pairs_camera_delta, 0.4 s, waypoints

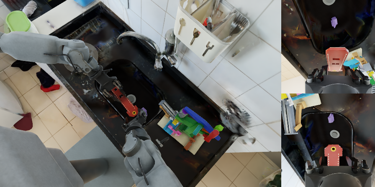R -36 93 765, -12 -30 95, -79 61 9, 69. L -85 25 799, 55 63 54, 79 -61 -10, 39. Camera 1080, 0 -34 -94

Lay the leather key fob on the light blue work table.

R: position x=-7 y=-14 z=+48 rotation rx=-0.5 ry=+0.0 rz=+0.2 grip=+1 | L: position x=+0 y=+0 z=+0 rotation rx=+0.0 ry=+0.1 rz=+0.0 grip=-39
